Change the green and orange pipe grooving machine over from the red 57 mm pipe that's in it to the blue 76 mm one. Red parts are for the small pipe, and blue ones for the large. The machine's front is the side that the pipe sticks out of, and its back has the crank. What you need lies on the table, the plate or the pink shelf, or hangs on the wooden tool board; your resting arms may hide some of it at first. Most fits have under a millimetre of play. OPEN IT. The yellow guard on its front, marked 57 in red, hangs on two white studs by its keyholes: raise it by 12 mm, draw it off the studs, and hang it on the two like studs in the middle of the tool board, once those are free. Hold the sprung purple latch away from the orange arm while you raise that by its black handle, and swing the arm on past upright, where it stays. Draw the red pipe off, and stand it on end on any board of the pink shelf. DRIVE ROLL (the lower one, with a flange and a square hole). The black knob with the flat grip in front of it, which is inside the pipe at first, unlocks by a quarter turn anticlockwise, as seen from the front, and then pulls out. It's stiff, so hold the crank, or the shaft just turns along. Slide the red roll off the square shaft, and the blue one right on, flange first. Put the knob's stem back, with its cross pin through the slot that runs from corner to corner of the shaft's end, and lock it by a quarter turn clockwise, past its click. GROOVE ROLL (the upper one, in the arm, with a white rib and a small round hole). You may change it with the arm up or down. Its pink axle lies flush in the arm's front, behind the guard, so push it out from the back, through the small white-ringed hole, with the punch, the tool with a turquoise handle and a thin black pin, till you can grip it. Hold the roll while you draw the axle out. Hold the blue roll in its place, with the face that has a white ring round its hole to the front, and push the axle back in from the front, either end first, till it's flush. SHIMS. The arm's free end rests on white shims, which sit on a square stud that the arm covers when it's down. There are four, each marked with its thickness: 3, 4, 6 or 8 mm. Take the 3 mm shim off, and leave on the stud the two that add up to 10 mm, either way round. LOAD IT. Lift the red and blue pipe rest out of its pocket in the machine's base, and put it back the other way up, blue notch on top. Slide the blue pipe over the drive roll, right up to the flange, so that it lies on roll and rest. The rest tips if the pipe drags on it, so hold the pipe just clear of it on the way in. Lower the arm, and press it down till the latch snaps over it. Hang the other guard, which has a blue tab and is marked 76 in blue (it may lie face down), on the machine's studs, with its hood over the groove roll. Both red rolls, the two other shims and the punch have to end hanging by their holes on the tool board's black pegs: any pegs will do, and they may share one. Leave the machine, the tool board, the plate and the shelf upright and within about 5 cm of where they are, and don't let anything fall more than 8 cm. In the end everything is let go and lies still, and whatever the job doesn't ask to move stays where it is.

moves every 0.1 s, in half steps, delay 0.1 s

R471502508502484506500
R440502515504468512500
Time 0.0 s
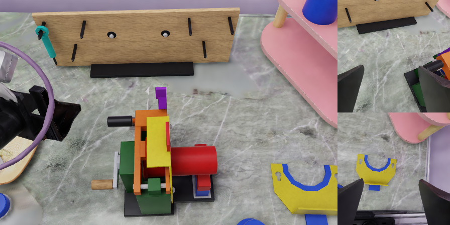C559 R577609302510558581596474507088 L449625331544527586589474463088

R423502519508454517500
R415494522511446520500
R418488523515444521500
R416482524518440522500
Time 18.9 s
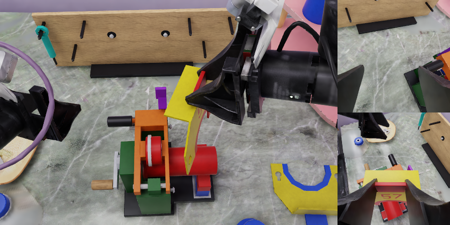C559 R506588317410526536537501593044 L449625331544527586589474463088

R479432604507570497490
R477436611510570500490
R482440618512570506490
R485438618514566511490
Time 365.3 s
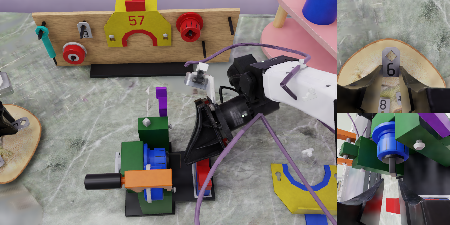C559 R505647314410526466496574567024 L414659337564570530544498410027

L593440479499510498490
L585448478497508500490
L583448479497508500490
L585446481498508501490
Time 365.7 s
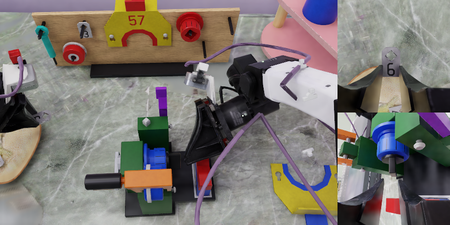C559 R505647314410526466496574567024 L428651336567570526536500407027

L554458484
L554458487500502503490
L555454489501502504490
L566448490502504506490
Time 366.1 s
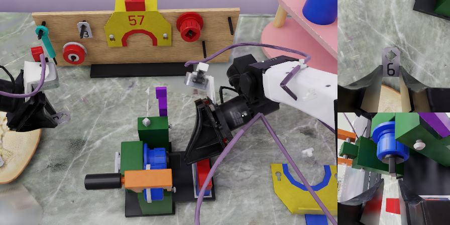C559 R505647314410526466496574567024 L440647334569569520529498404027

L581442492505508506490
L577440494505506506490
L573444495505504506490
L546456499505500506490
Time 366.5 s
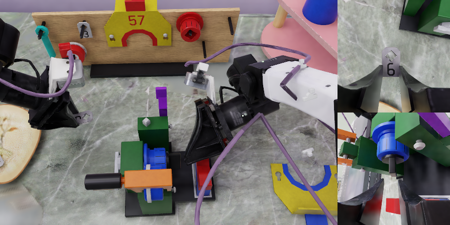C559 R505647314410526466496574567024 L455641331572569512521496402027

L547458498505500506490
L551456500505500506490
L568450499506504508490
L554458500507504505490
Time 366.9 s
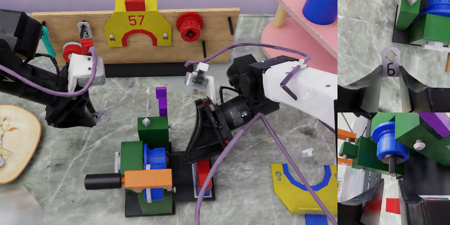C559 R505647314410526466496574567024 L464637329572569508516495401027

L553462499505502506490
L548470499502500506490
L555468502504502505490
L548472502504502505490
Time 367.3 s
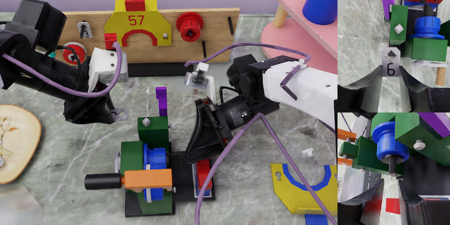C559 R505647314410526466496574567024 L474632328573568505510497401027

L538482505505500503490
L528486509508498504490
L529488510510498502490
L530484515511498501490
